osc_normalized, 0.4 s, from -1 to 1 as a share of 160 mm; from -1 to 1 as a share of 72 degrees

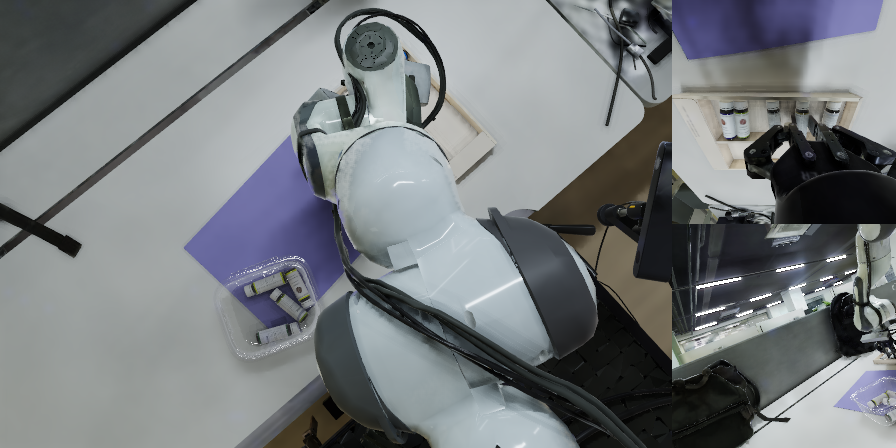R 563 -283 24, -1 -13 -99, 100 -1 -1, 22. Camera 361 1 1001, 9 -8 -99, -66 -75 0

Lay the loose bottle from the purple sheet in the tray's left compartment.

[-0.003, -0.005, -0.001, 0.001, 0.002, -0.001, 0.13]
